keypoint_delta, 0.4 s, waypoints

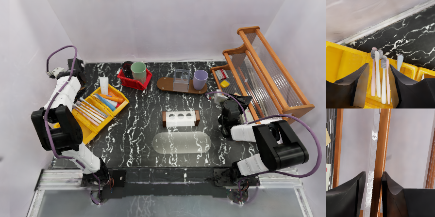R 394 700 462, 59 12 80, 6 -99 10, 26. L -466 696 482, -71 68 18, 36 14 92, 29. Camera 849, -2 86 51, 100 2 0

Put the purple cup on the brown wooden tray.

R479499513506473499503523494 L500500500498499496502501505
